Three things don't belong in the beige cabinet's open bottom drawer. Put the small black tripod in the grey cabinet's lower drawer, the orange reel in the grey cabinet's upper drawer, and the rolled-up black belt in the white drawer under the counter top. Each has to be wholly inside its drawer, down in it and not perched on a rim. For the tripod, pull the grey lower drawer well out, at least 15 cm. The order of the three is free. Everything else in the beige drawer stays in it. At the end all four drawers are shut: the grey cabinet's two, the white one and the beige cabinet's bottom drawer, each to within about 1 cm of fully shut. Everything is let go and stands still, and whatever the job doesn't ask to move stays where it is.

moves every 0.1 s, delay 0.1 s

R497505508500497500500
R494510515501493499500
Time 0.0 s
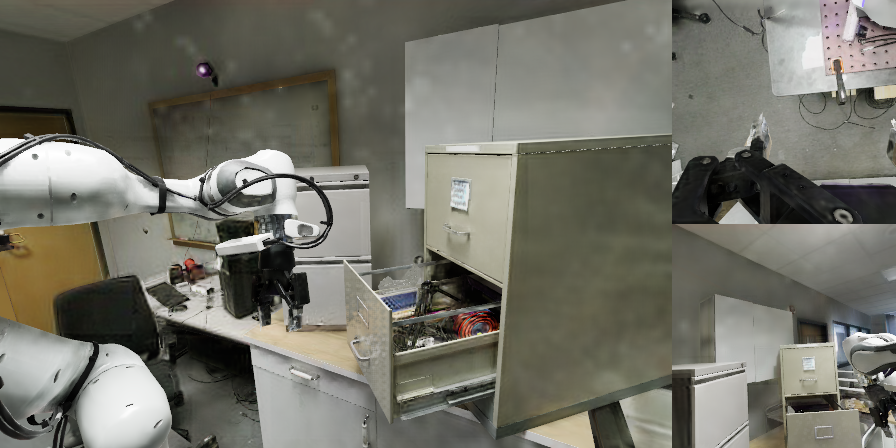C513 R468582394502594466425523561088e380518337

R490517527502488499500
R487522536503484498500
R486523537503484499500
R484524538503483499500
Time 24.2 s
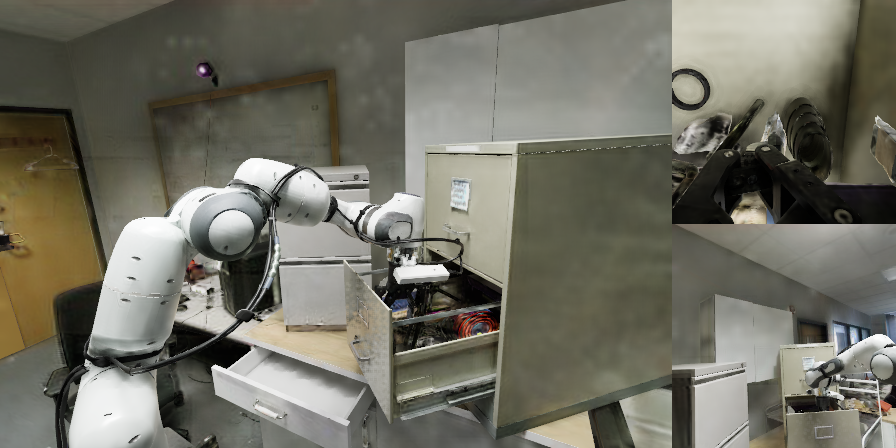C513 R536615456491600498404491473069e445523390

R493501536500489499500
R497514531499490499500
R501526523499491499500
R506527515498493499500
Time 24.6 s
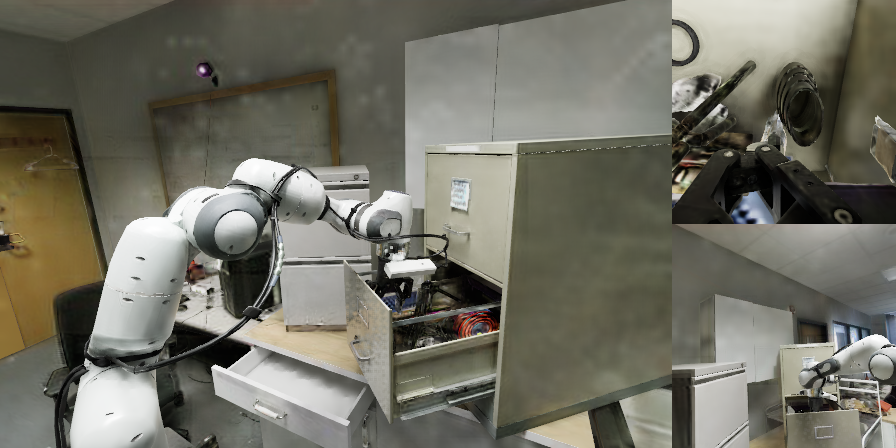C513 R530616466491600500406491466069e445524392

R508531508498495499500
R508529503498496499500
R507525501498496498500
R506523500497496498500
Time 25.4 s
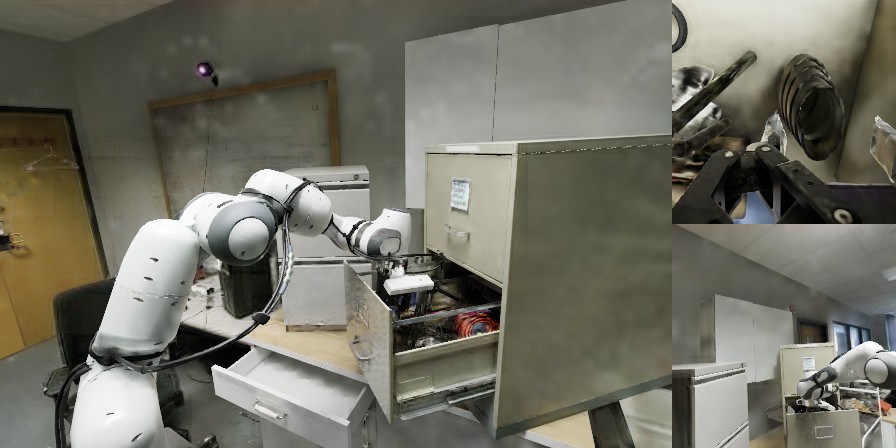C513 R530628469490599500407491465069e448527395

R506514499497496498500
R506515499497496498500
R506515499497496498500
R506513499498496498500
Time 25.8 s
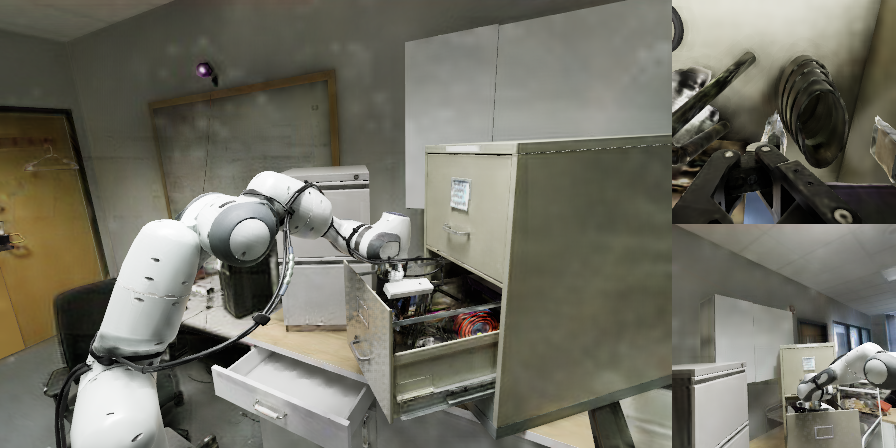C513 R529630469490599500407491464069e448527395

R506510499498496498500
R506507499498496498500
R507506499497496498500
R507505499497496499500
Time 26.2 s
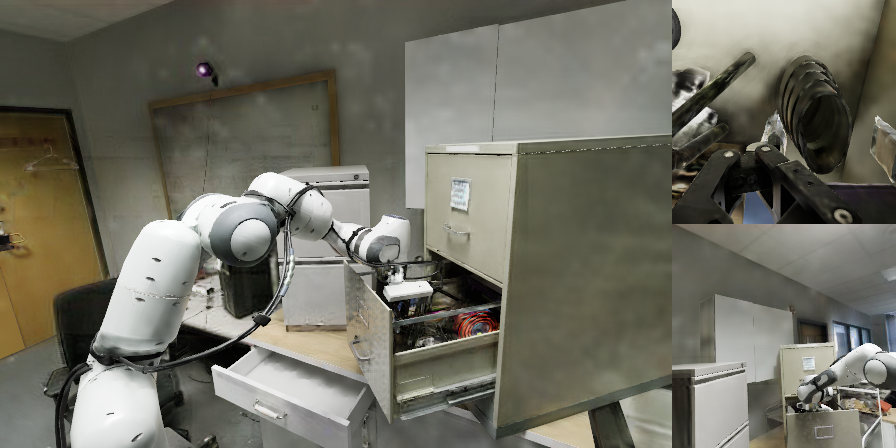C513 R529632469490600500407491464069e449528396

R506505500498497499500
R505503502
R504501502
R503500503
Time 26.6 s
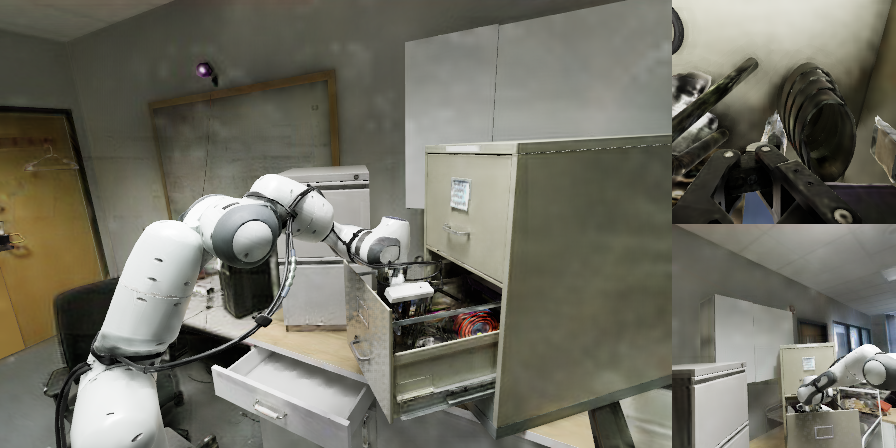C513 R530634468491600498408491462069e449528396

R502499502
hold
hold
R499499498
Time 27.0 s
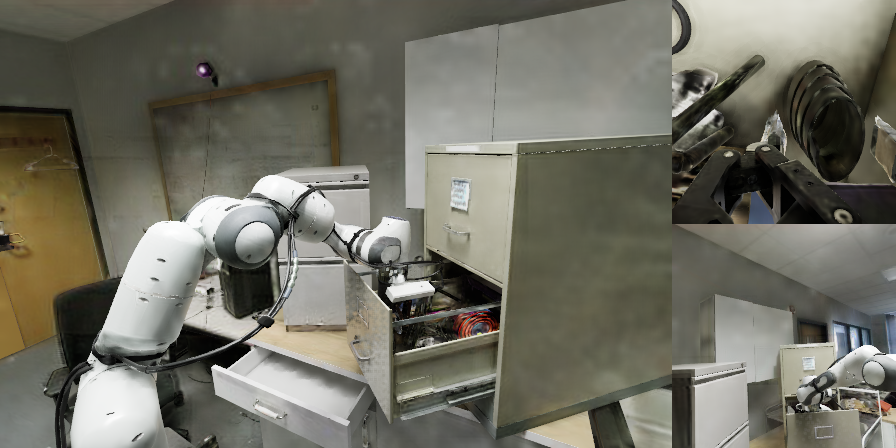C513 R531633469492600498408492461069e450529396

R499500498
R498500498
R498500498
R499500498
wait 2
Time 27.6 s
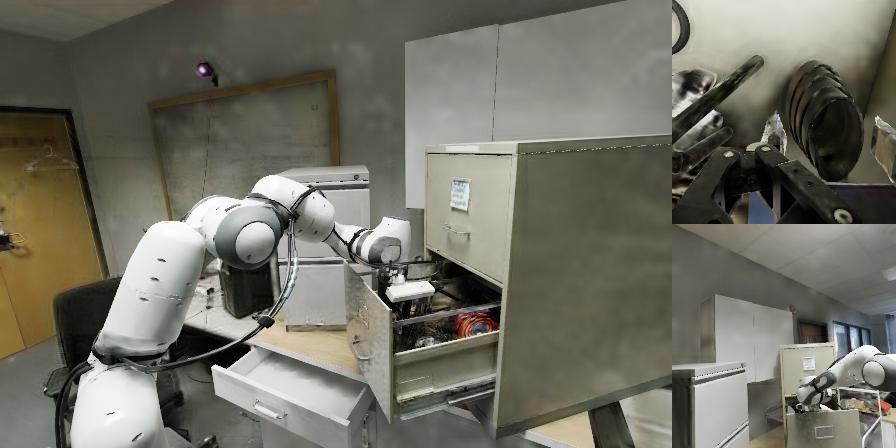C513 R531634469491600498408491461069e450529397

hold
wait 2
R499499500500500500460
R499499500500500500460
R499499500500500500460
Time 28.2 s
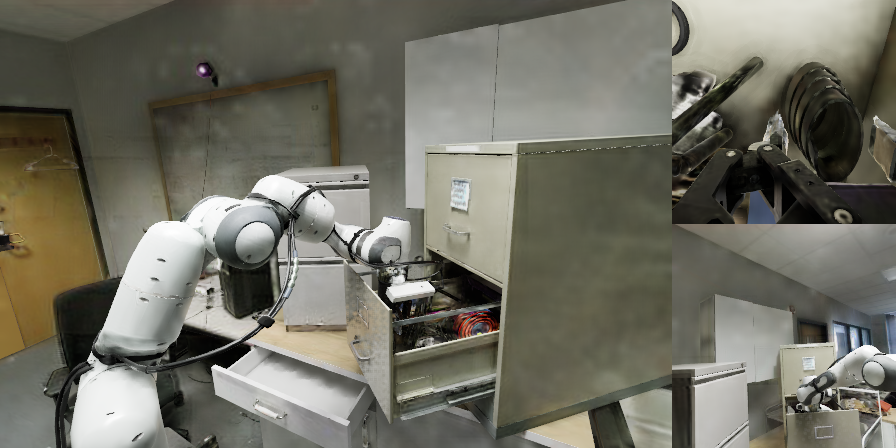C513 R531634468491600498408491461062e450529397

R500499500500500500460
R500499500500500500460
R500499500500500500465
R500499500500500500471
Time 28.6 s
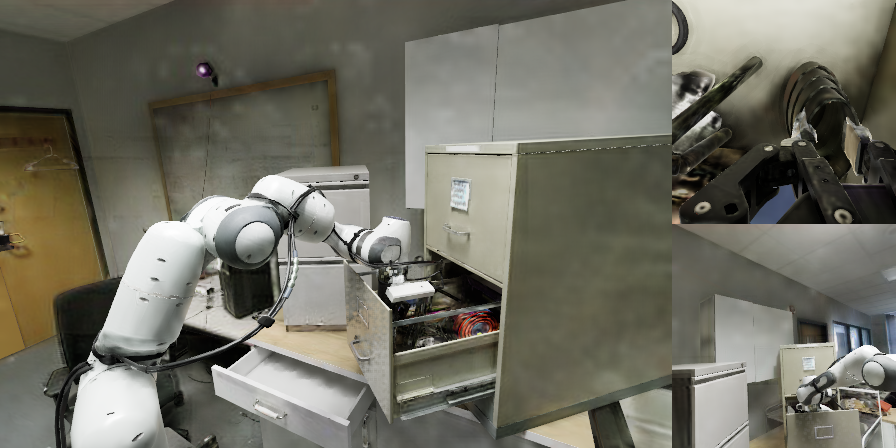C513 R531634468491600498408491461030e450529397

R500499500500500500471
R500499500500500500471
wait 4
R500491500
R500482500
R501467500
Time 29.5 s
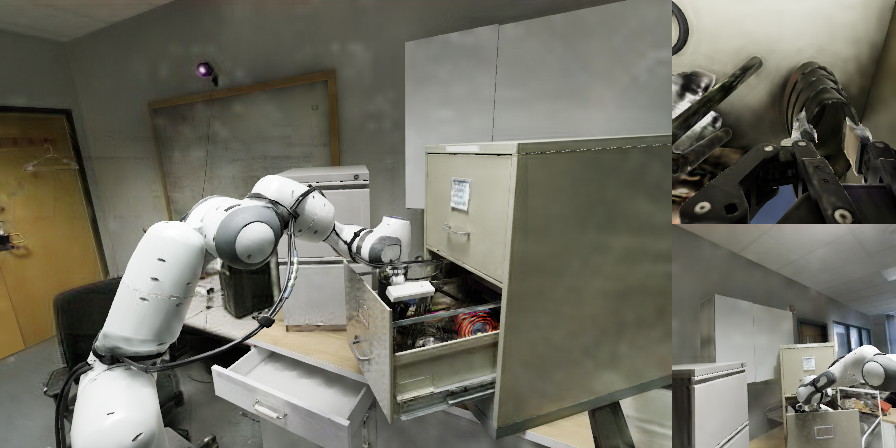C513 R531633468491600497408491461030e450529396

R500455500
R501441500
R501432501
R501427502
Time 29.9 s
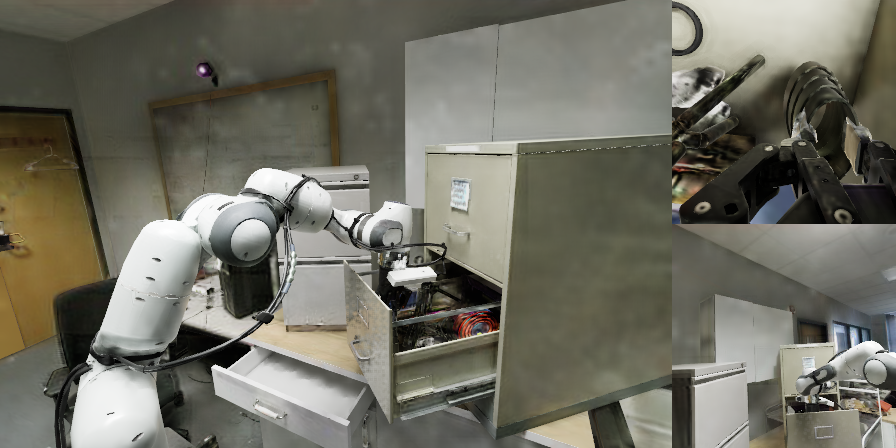C513 R532618468491600497408491462030e448527395

R502427502
R503428502501500499490
R504429502502500498490
R504430502502500495490
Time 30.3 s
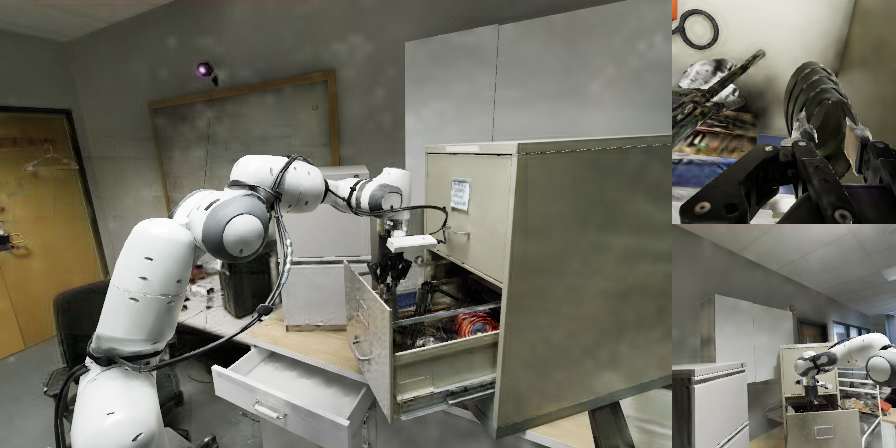C513 R532598469492600497408491461030e446525394

R503430501503501493490
R501429500503501490490
R499428500504501488490
R497430499504501487490
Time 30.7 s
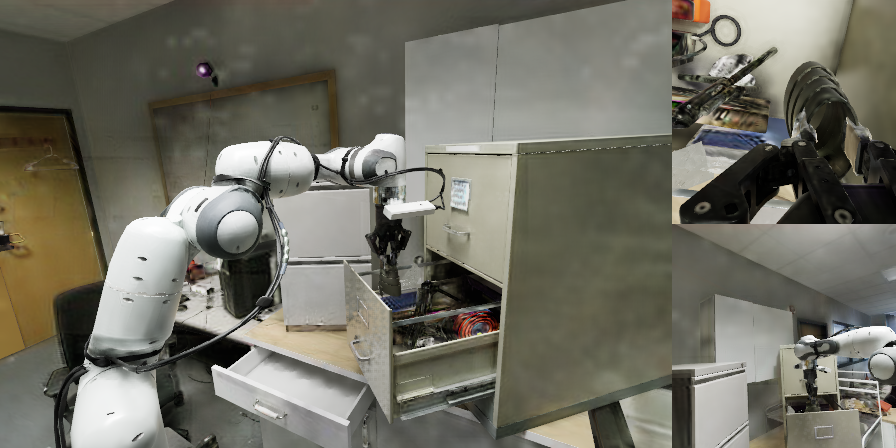C513 R533576469500600499408499460030e443523393

R496433499504501486490
R496446498503501488490
R497459499503501490490
R498478500502501494490
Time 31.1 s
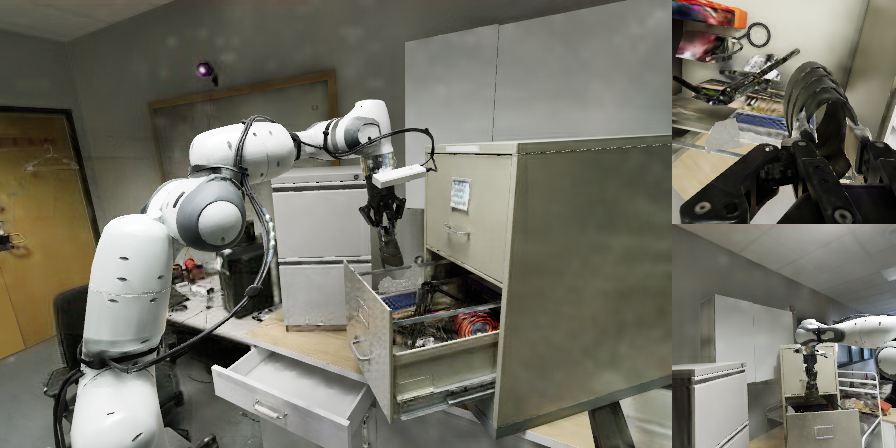C513 R532554468514599504409514461030e437519390

R500491502501501497490
R502500503
R502503503
R502503503
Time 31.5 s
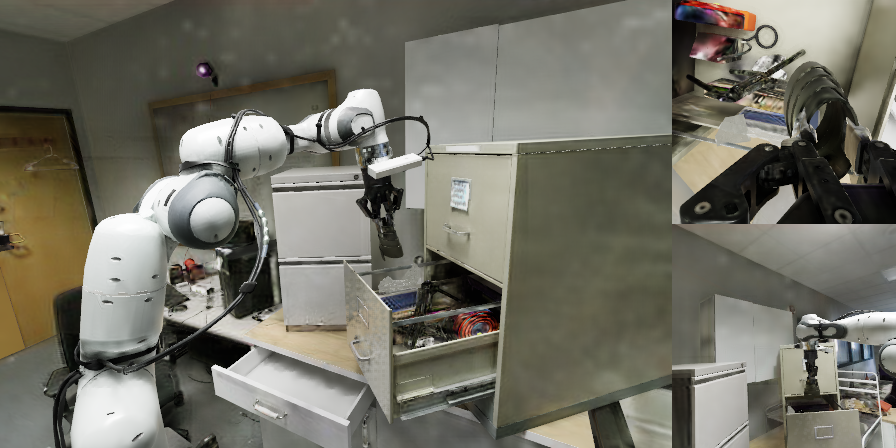C513 R531551468516599504409516461030e436518389

R502503503
R502503503
R502503503
R503502502
R503501501
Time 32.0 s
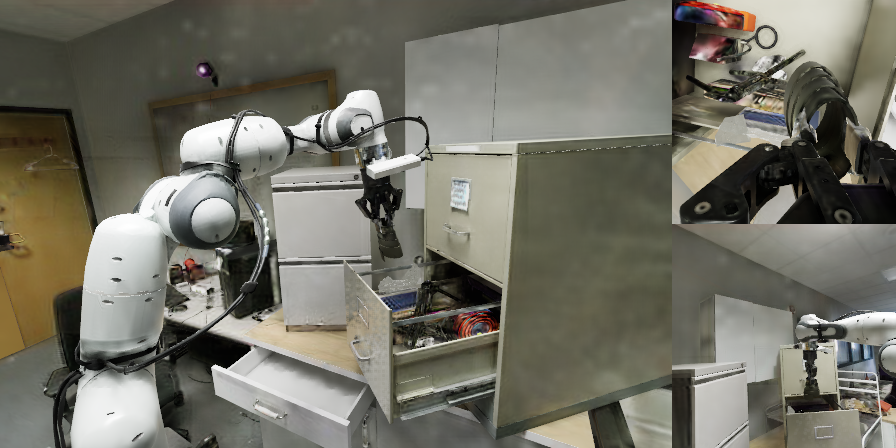C513 R531552469516599504409516462030e436518389

R503500500
R502500500
hold
hold
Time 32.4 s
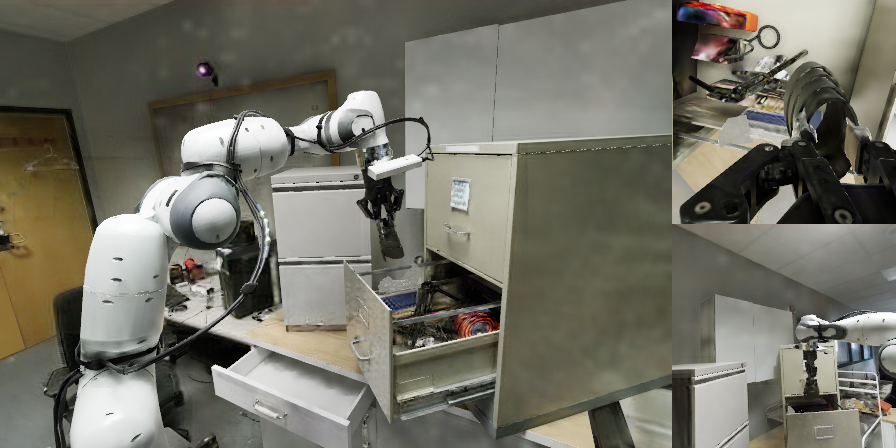C513 R532552469517599504409517462030e436518389

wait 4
R490499501500502501490
R479498503500505502490
R465496505500508503490
R453494505499510504490
R446493504499511505490
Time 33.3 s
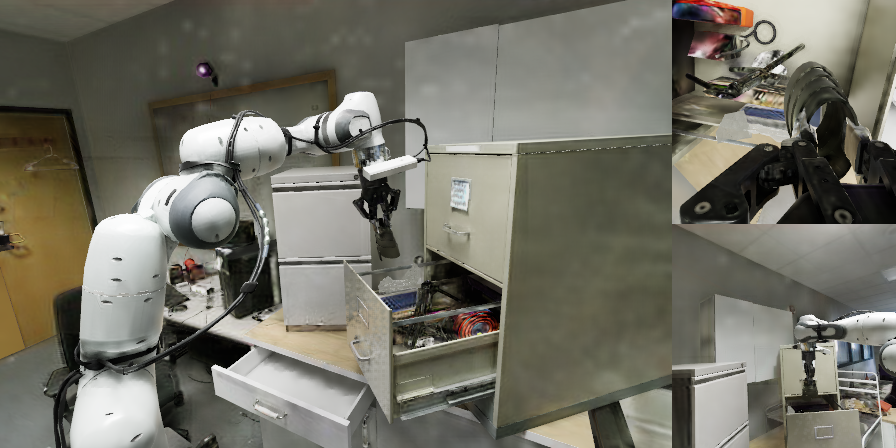C513 R528552471516599504407516466030e435517389

R442492503499511505490
R442493502499512506490
R441494502499512506490
R454496500500509506490
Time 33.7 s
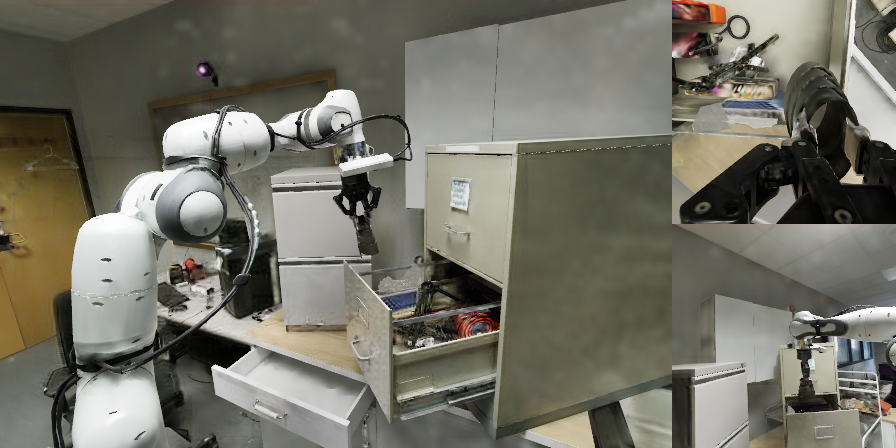C513 R514550474513599502404514476030e429515387

R453498501500509506490
R451499501500510506490
R446500502500512506490
R454499501500509505490
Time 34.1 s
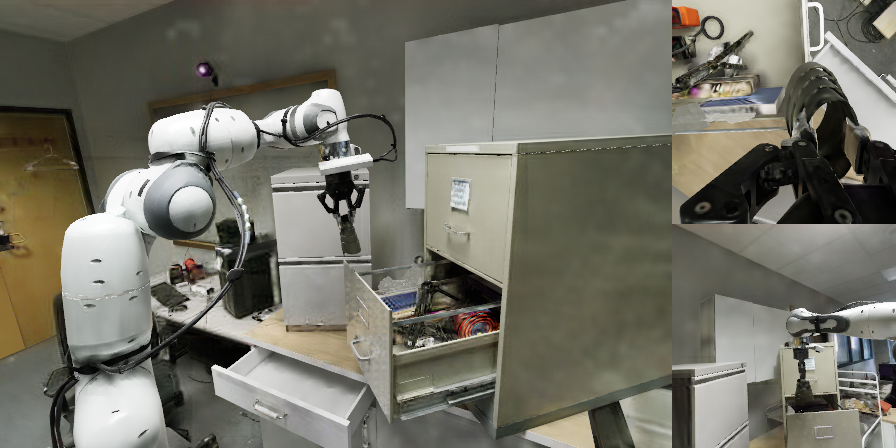C513 R503549476511599501402511486030e425513386

R453503501500510504490
R452508500500511504490
R448512502499512504490
R457510501500509503490
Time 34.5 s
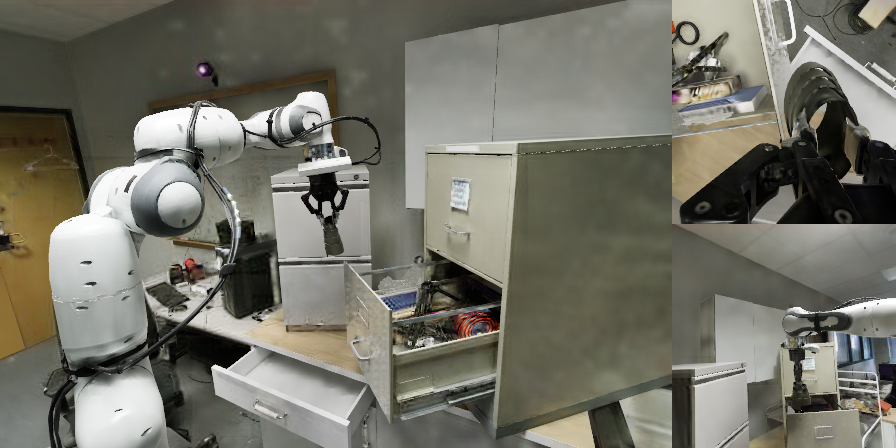C513 R491551479509600499400509495030e420512384

R460515502500509501490
R462520502501510499490
R459527503500512498490
R466521501500509499490
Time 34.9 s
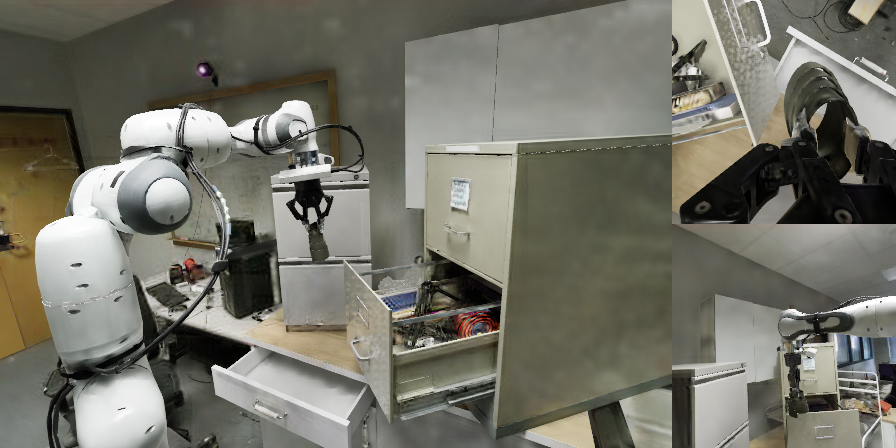C513 R480556481509600497401509504030e415511382

R470525500500509497490
R475529499500509495490
R475535499499510493490
R480528497498507494490
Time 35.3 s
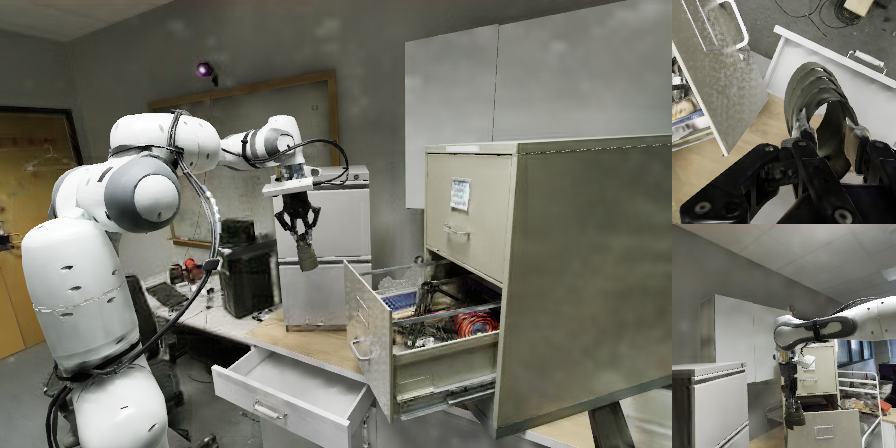C513 R471564484511599496402512513030e411510380

R482530496498507493490
R485532496498507492490
R485537497498508491490
R488529497498506492490
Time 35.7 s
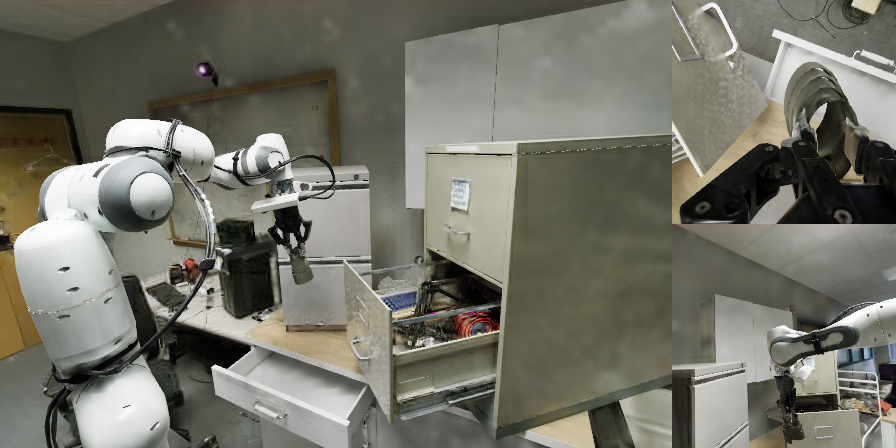C513 R466575485517598493404518520030e409510379

R488530497498506492490
R489532498498506491490
R488537499498507490490
R490530499498506493490
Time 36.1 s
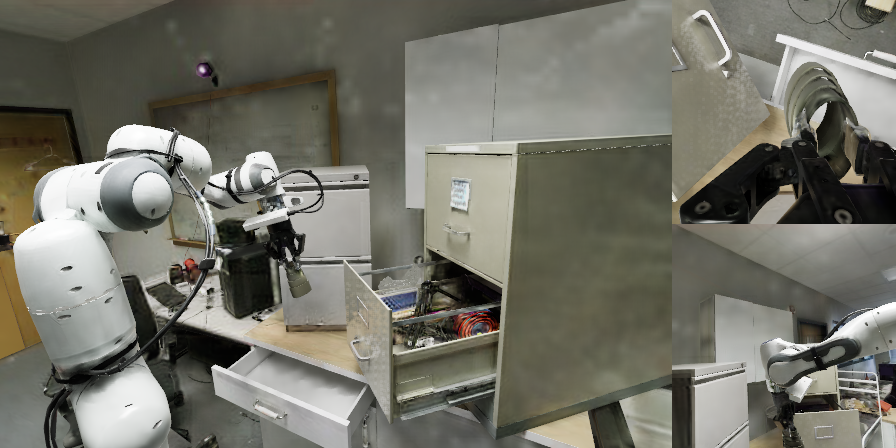C513 R462586485525596489407526525030e408510380

R489532501498506493490
R490534503498506492490
R489540504498507491490
R491532504498506493490
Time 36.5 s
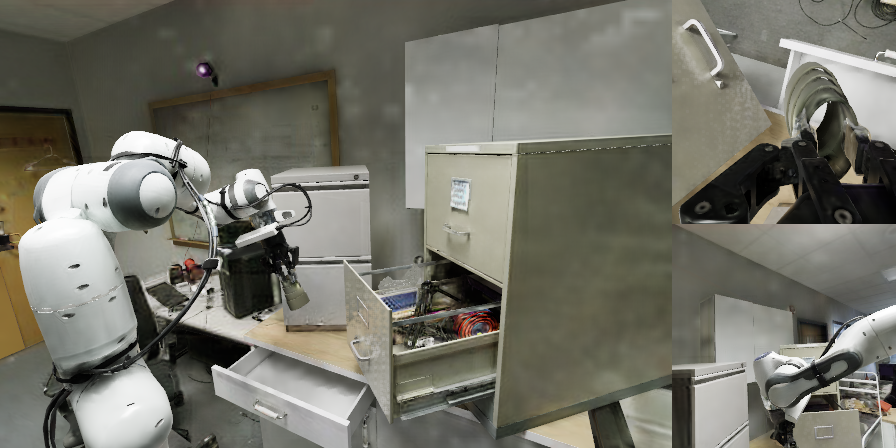C513 R459596486531594486411534529030e408510381

R491534504498506493490
R492536505498506493490
R492541506497507491490
R493533505498506493490
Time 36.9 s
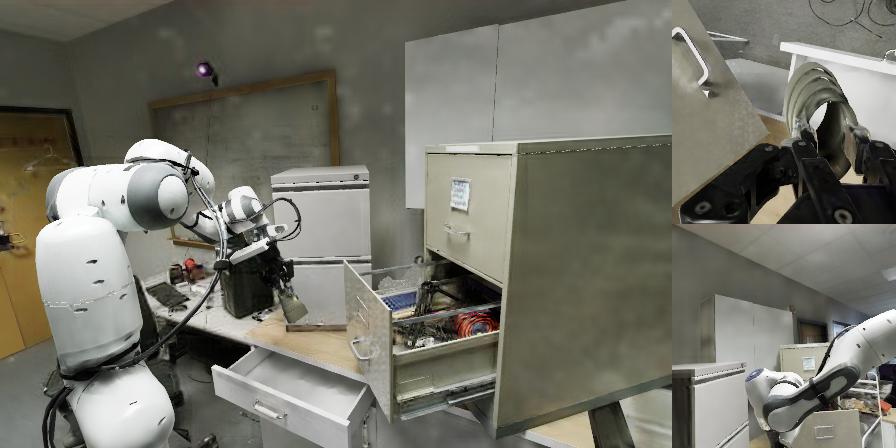C513 R456608487538591482415542533030e410511386

R494535507497506493490
R497537508497506493490
R498541508497507491490
R498533507497505493490
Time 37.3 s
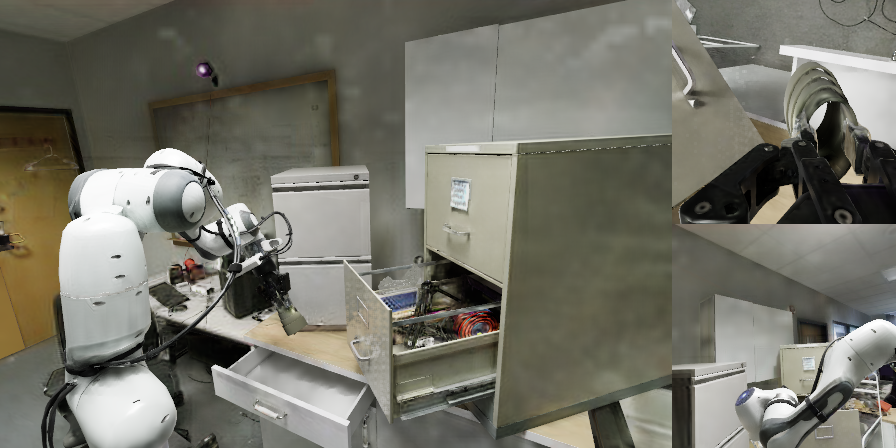C513 R453619488543587478420548536030e414514392

R500535509496505493490
R503536510496506492490
R505540512495507491490
R505531509495506492490
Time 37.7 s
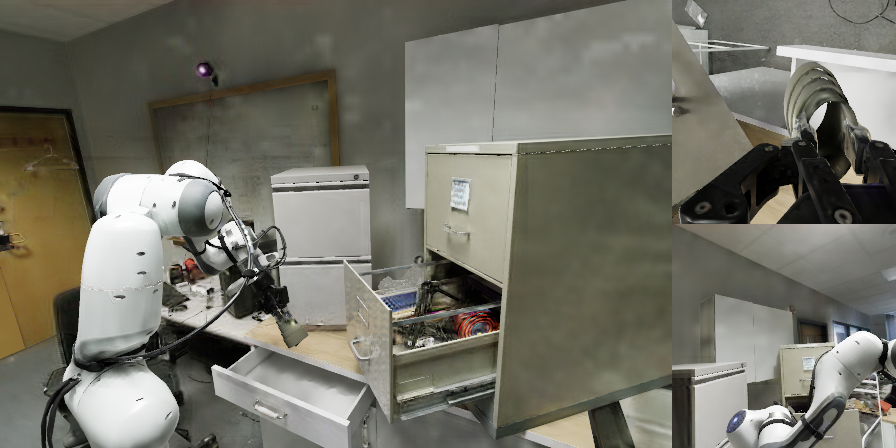C513 R452631489548584475425554538030e419518400

R508533510494506492490
R512534510494506491490
R515538511493506489490
R513531509494505491490
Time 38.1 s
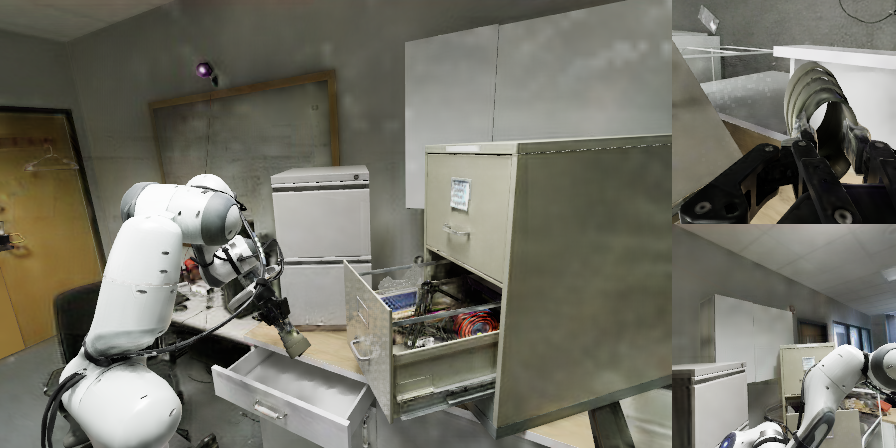C513 R453642492552580471430560539030e423524410

R515533510494505491490
R518533511494505490490
R522536512493505489490
R518528510493504490490
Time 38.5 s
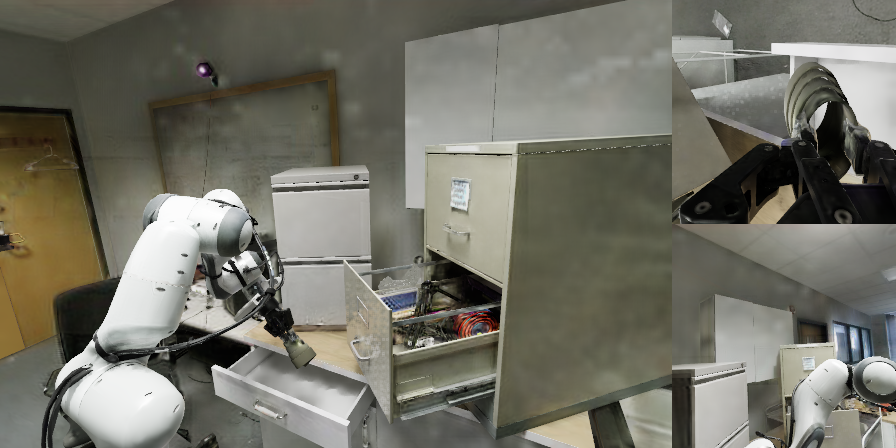C513 R456653494556575467435566539030e426532419

R519531511493504490490e495539536
R521532512493504490490
R525534513493504488490
R521526510493504490490
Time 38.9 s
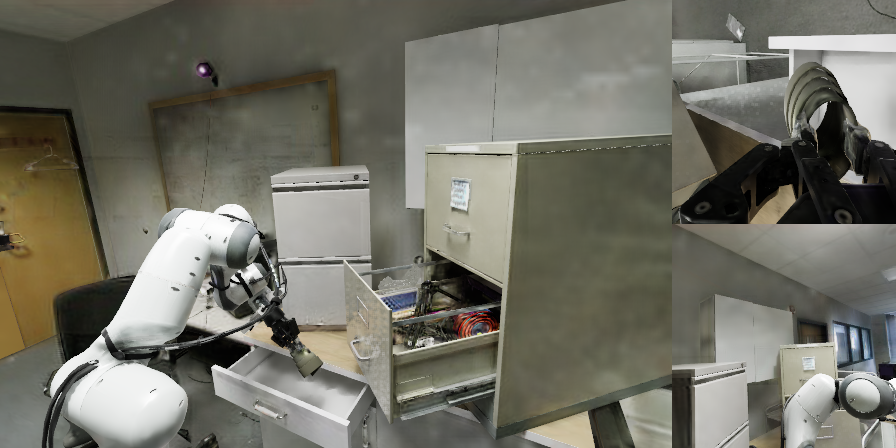C513 R461664496560571462440571537030e427542428

R521529510493504489490
R522530511493504489490
R525534513493503488490
R521527510494503489490
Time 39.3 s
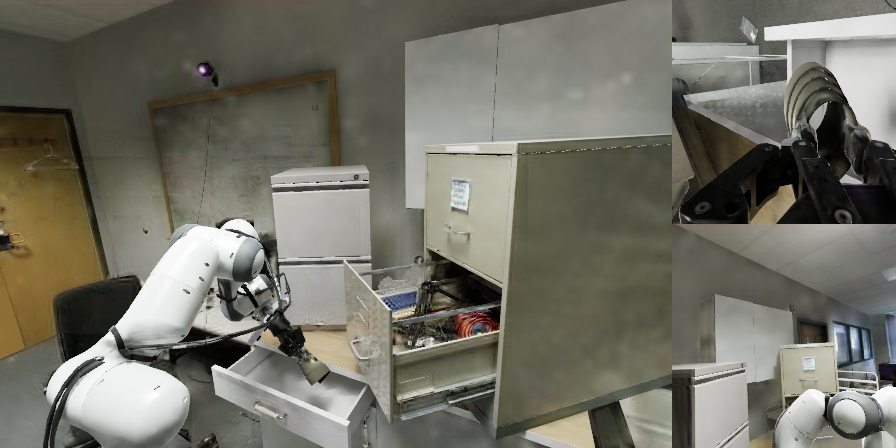C513 R466674499563565458445576535030e427553435

R519530510494503489490
R518531509494503489490
R518532509494503490490
R515537507494502491490
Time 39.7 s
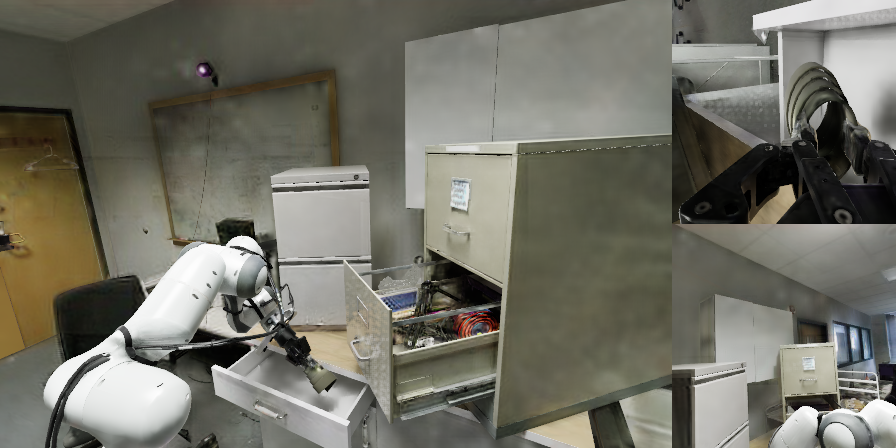C513 R470685501566560455450580533030e427566440

R512538506495502492490
R509530504496501493490
R507525503496501493490
R506519503497501494490
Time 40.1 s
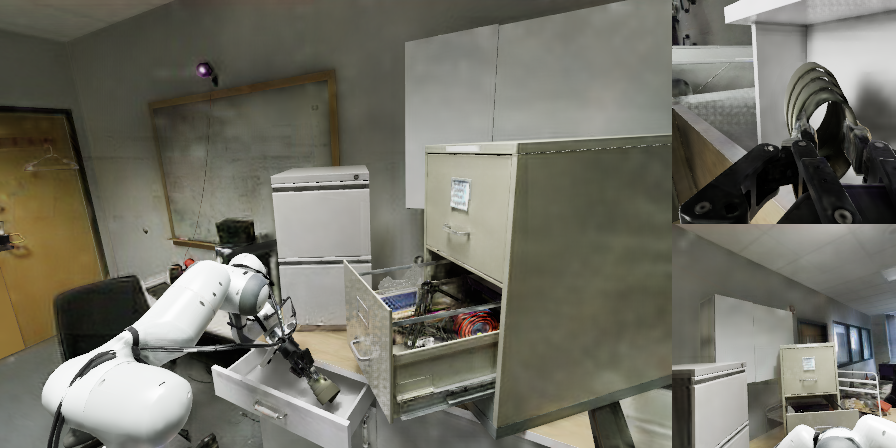C513 R472698502567558453452582532030e426579444

R506516503497501494490
R506512502497501494490
R506509501497500494490
R506506501497500494490
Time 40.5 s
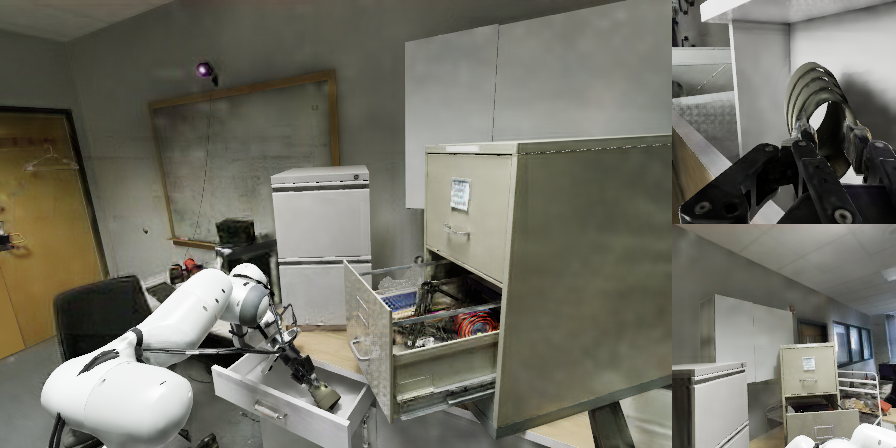C513 R472705502566558453452582533030e425586444

R506504501497500494490
R506503501497500494490
R505503500497500494490
R505503500496500494490
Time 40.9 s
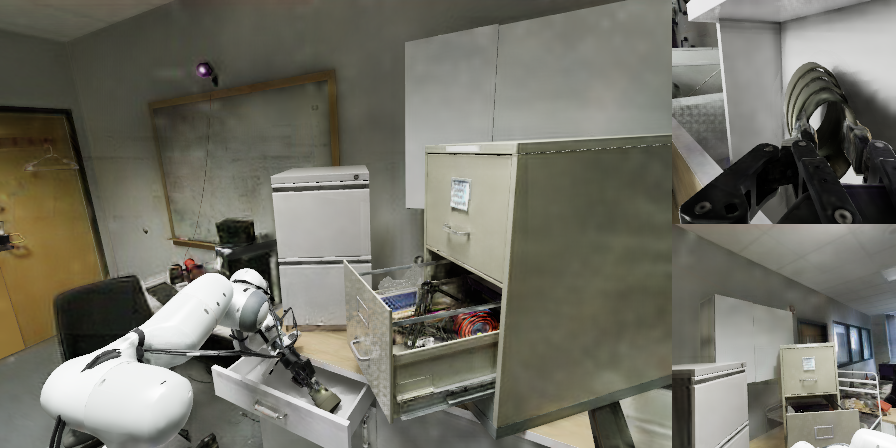C513 R472708503567558452453582533030e425590445

R505502500496500495490
R505501499497499495490
R505500499497499496490
R505500499497499496490
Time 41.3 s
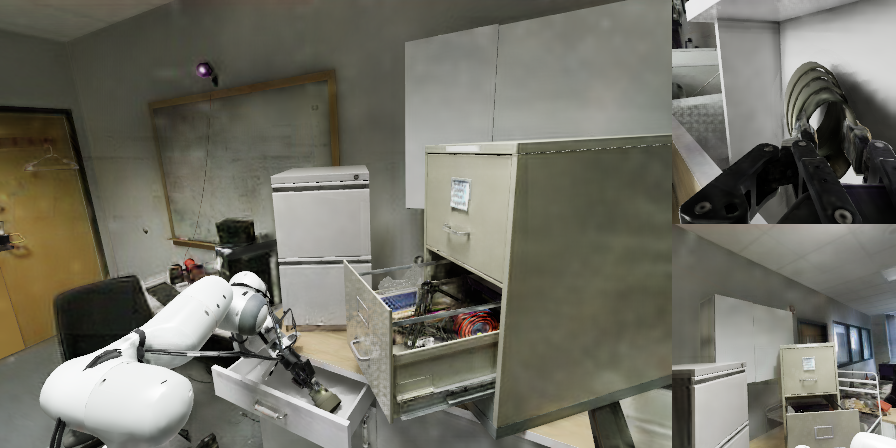C513 R472709503567556452454583533030e424593445

R505499498497499496490
R505500498497499496490
R504500498497499497490
R502499499497500498490
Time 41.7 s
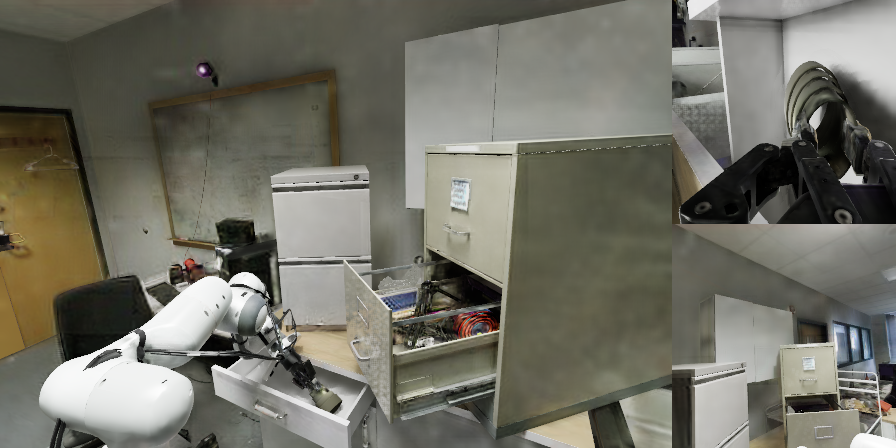C513 R473709503568555452456584532030e423594445

hold
hold
R500498500
R500498500
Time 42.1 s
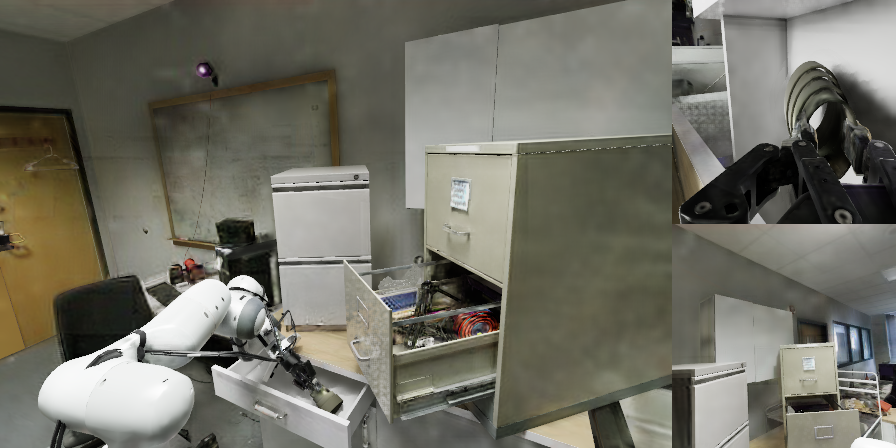C513 R474710503570552451457585530030e422596445

R499498499
R499498499
R499498499
R499498499
R499498499
R499499498500500501540
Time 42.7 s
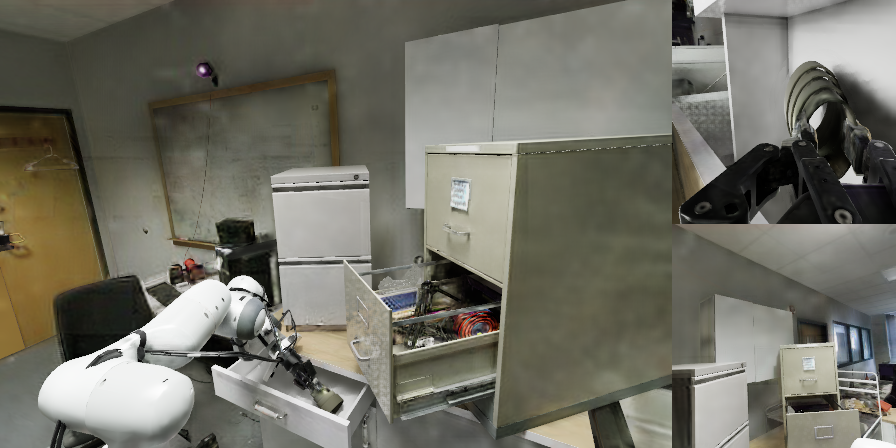C513 R474709503570552451457585530030e422596445

R498499498500500501540
R499499498500500501540
R499499498500500501540
R499499498500500501540
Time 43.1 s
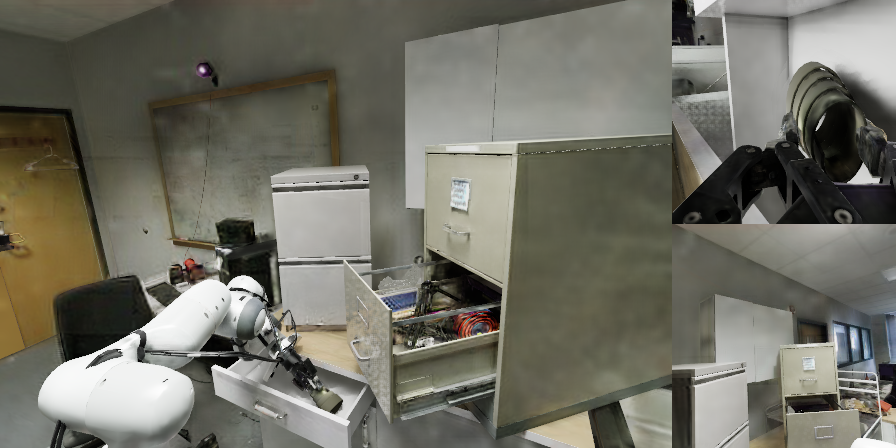C513 R474709503570552451457585530053e422596445

R499499498501500500530
R499499499501500500520
R499499499501500500510
hold
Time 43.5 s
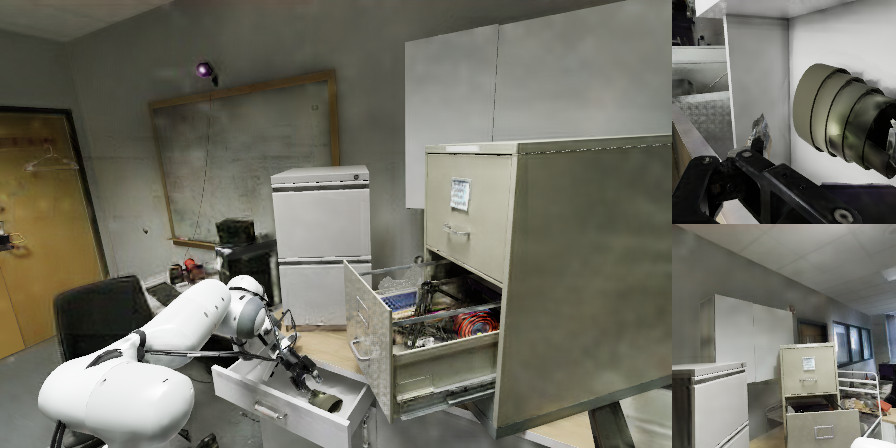C513 R474709503570552451457585530087e422596445

hold
R500502499
R500503500
R501503501
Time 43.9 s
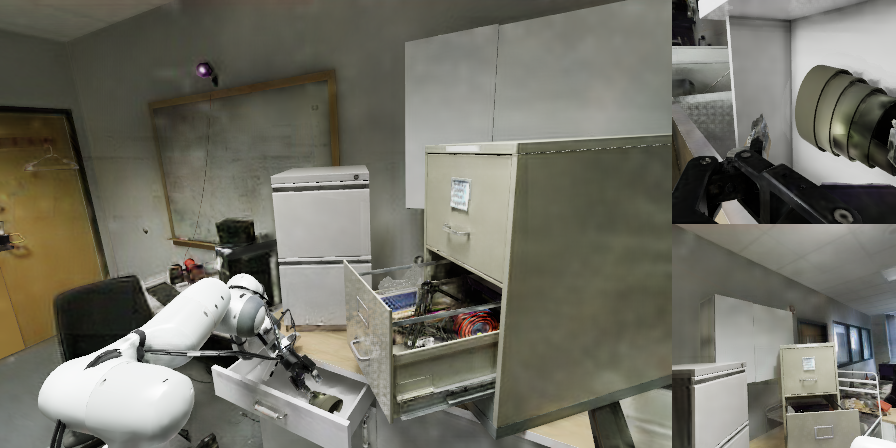C513 R473708502570552451457585530088e422595445

R501503501
R501502501
R497493502
R493483504
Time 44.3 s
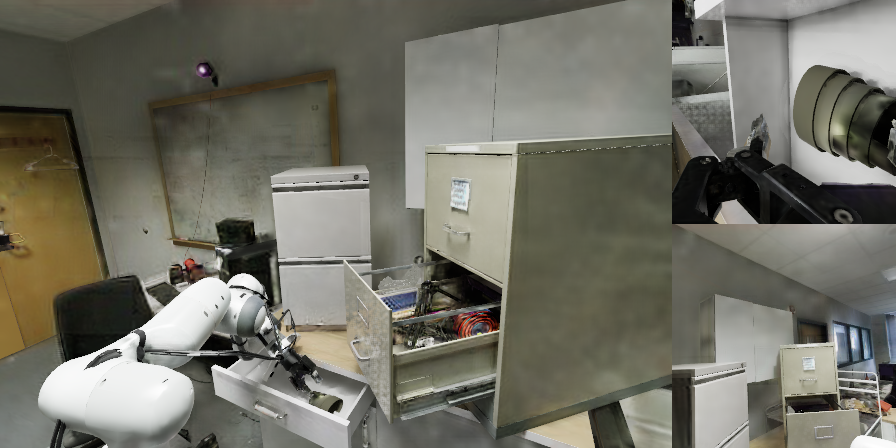C513 R473709503569553451457585531088e422594445

R485465505500500501500
R477450505501499503500
R468440493504498508500
R463435480506496513500
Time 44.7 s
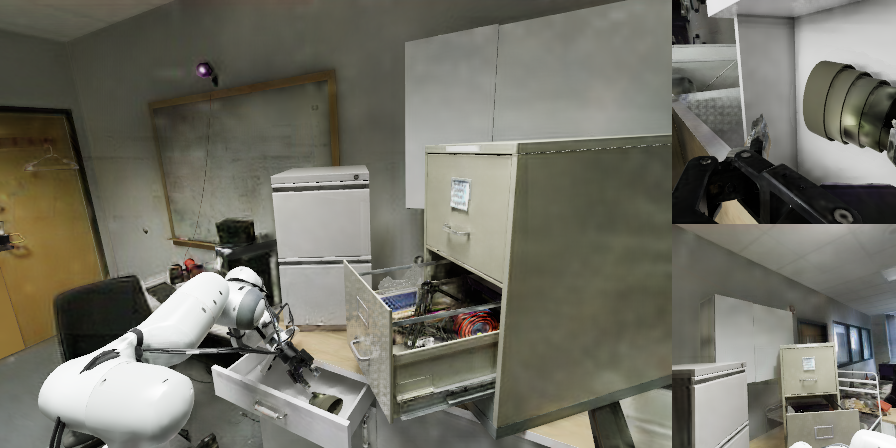C513 R469699505568556453455583532088e423583444

R464437468509495517500
R467440458510494519500
R472453452508494517500
R475467449505494513500
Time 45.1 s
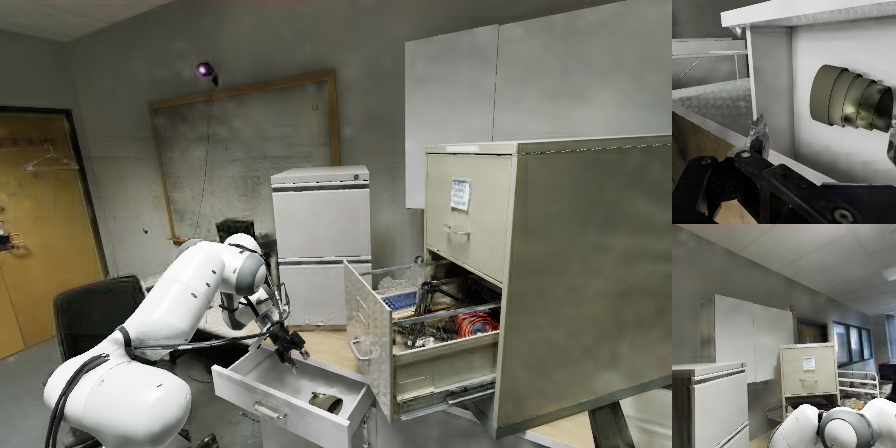C513 R461681503559572463440569540088e427558437

R481482462502495508500
R487490478501496504500
R491495492501498502500
R494498501
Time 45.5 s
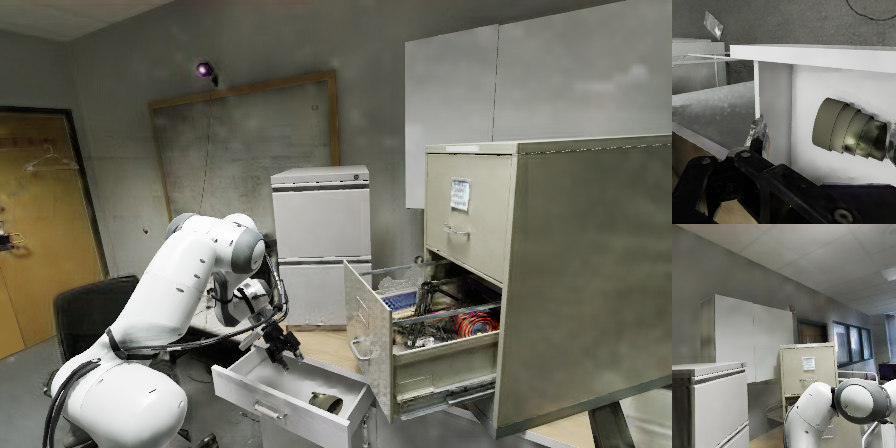C513 R457677492556576466435565539088e430544429

R495498505
R497498507
R498498507
R499498506
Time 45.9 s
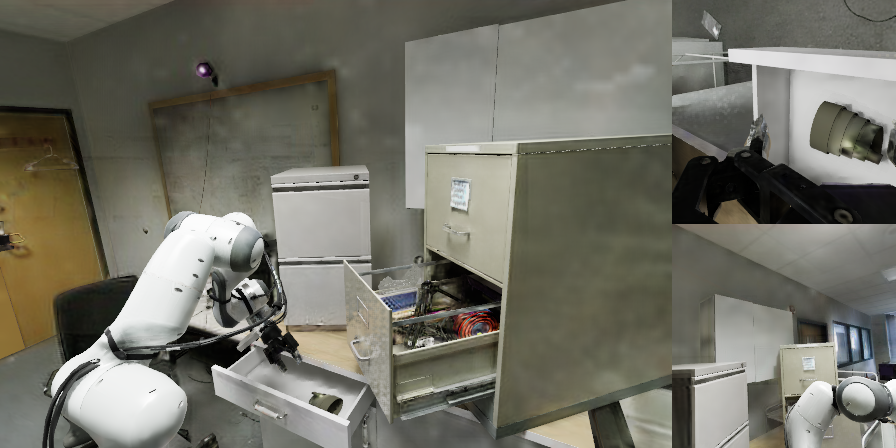C513 R456677492556576467434565539088e429543428

R500499505
R501500504
R501500503
R501501502
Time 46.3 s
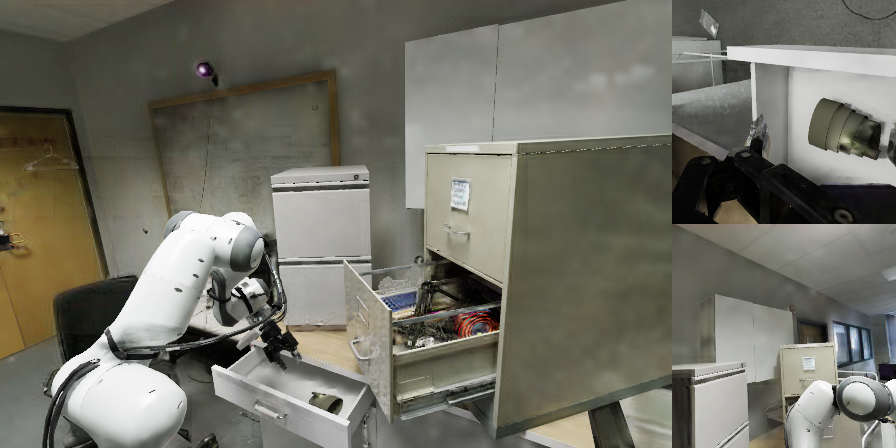C513 R456677493555577468434564539088e429543428

hold
hold
hold
hold
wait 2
